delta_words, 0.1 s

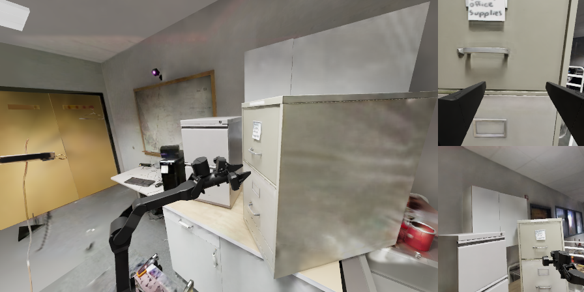R 98 252 592, 96 -18 20, 21 -1 -98, 86. Camera 731, -1 23 97, 100 5 0

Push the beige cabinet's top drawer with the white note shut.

done
